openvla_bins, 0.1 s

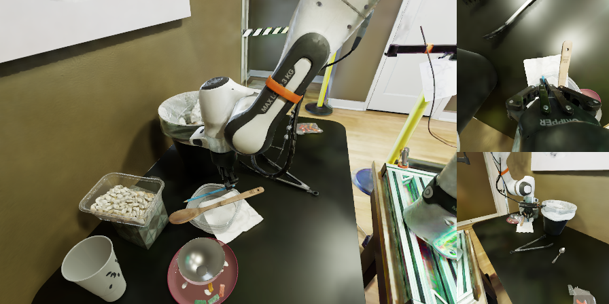R 1 109 722, 10 77 63, 38 55 -74, 6. Camera 630, -3 -79 -61

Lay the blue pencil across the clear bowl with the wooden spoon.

127 128 128 128 128 128 0
